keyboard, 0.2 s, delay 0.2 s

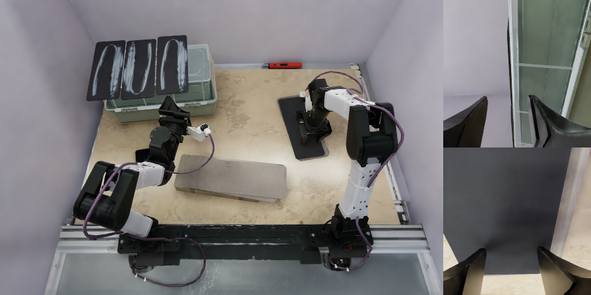R 311 944 544, -3 99 10, 99 2 13, 59. L -189 753 572, 18 1 98, -1 100 -1, 47. Camera 966, -2 88 48, 100 3 0

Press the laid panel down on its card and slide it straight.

R> a18 f2 w11 i1 q1 l1
